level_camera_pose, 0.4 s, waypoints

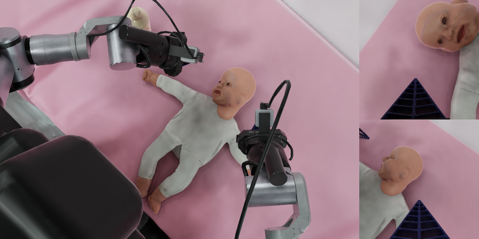R 216 986 173, 4 73 68, 100 -7 2, 0. L 48 1034 377, 72 69 9, -19 31 -93, 0. Camera 1136, 0 98 18, 100 0 0
R554747293504573568600493502000 L512759344572569509481531407000

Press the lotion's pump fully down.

R553742261508587549595508471000 L482736363571565528525514404000
